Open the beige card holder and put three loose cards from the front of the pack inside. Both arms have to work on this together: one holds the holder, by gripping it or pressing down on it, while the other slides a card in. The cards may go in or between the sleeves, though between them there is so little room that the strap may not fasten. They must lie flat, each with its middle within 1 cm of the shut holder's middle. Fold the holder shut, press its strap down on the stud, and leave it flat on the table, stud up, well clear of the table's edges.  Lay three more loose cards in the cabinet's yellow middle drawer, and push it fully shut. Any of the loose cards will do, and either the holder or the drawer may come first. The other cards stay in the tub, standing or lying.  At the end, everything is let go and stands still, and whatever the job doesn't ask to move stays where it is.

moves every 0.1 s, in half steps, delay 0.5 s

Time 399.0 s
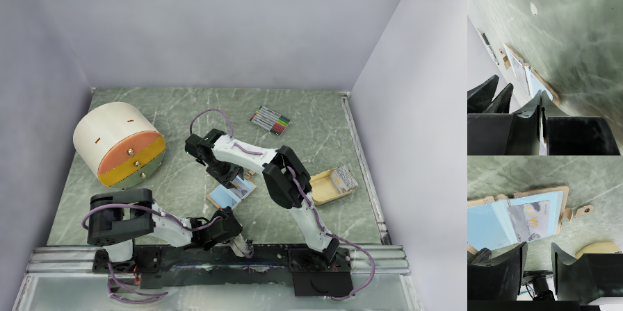C559 R510723357528595516563469571033 L506730335552562558459578454000

R472514496503502512500 L485516495496500509500
R478518494498504511500 L485516495496498509500
R478518494495504513500 L485516495496498509500
R483516496496504511500 L485516495496498509500
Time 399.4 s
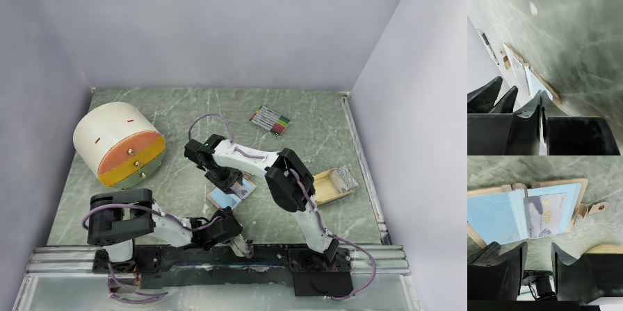C559 R509723353523596515563473572033 L506730335552562558459578454000

R485518495494502511500 L485516495496500509500
R485518497492502512500 L485516495496500509500
R485518499492502512500 L485516495496500509500
R485518499489502515500 L485516495496500509500
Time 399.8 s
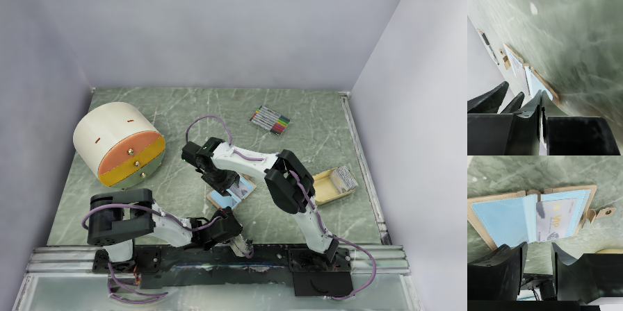C559 R506725351519597516564475572033 L506730335552562558459578454000

R487520499485500517500 L485516495496500509500
R487520499483500518500 L485516495495498507500
R491514504489500515500 L485516495496498509500
R491506508494500511500 L485516495496500509500
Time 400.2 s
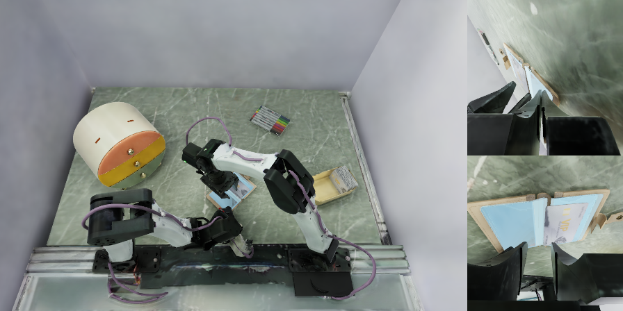C559 R504727350516598513566480573033 L506730335552562558459578454000

R493504508498500509500 L485516495496500509500
R495502507 L485516495496498509500
R496500509 L485516495496500509500
R496498511 L485516495496500509500
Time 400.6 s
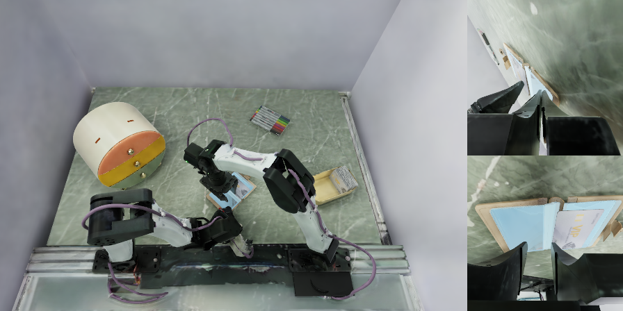C559 R503730348511599506567489573033 L505730335552562558459578454000

R498498511 L485516495496500509500
R500498508 L485516495496498509500
R499496504 L485516495496498509500
L485516495495500507500
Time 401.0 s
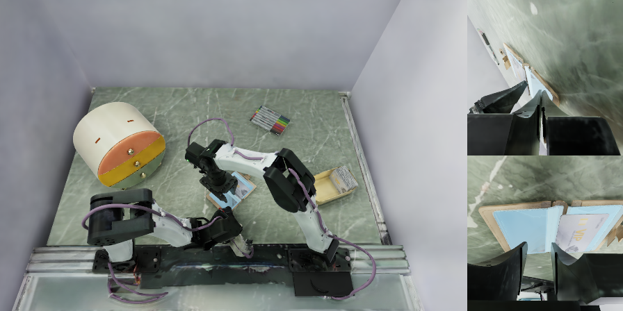C559 R502731347508600504567492573033 L505730335552562558459578454000

L485516495496500509500
L485516495496500509500
L485516495496498509500
L485516495496498509500
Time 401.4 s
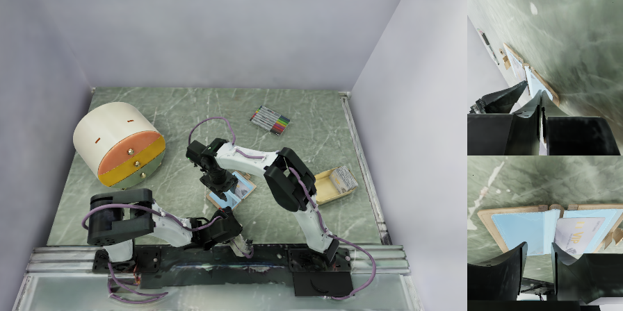C559 R502731349506600504568493573033 L505730335552562558459578454000

L485516495496500509500
L485516495496500509500
L485516495496498509500
L485516495496500509500
L485516495495500507500
R504500507502498498516 L485516495496498509500
R510498516503498495516 L485516495496498509500
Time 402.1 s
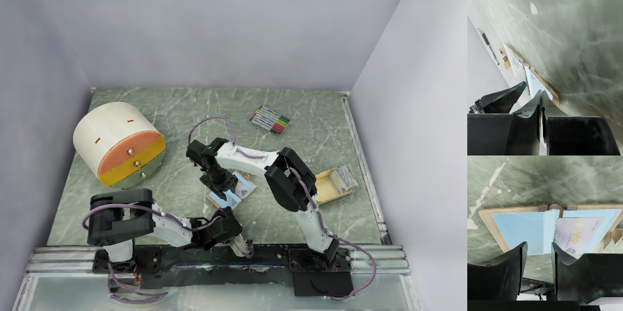C559 R502730349506600504568493573033 L505730335552562558459578454000

R513498524503498495512 L485516495496500509500
R519498531505498495500 L487516495495500507500
R521498539505500497500 L485516495495498507500
R523500538505500497500 L485516495496498509500
R523500538 L485516495496500509500
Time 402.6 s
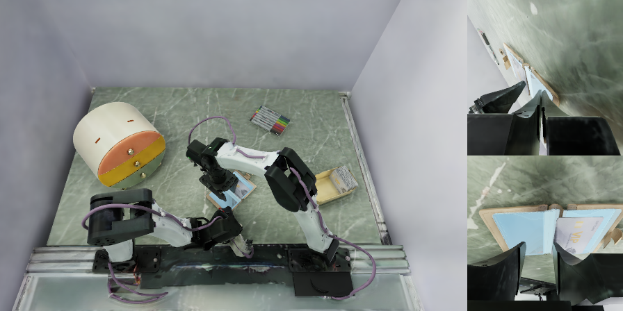C559 R502730349506600504567493573043 L505730335552562558459578454000

R522500536 L485516495496498509500
R522500534 L485516495495500507500
R521500530 L485516495496500509500
R515500523 L485516495496500509500
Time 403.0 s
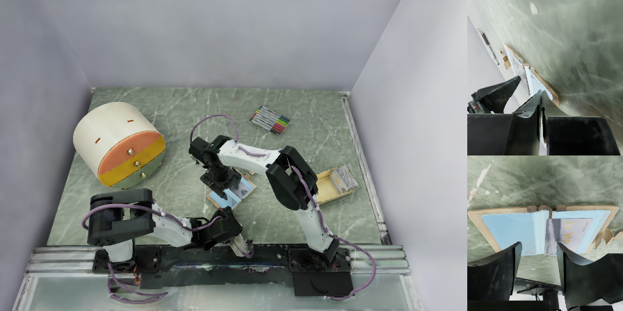C559 R504730352506600504567493574049 L505730335552562558459578454000

R513500522 L485516495495498507500
R513500522 L485516495496500509500
R512500520 L485516495495498507500
R513500524 L485516495496500509500
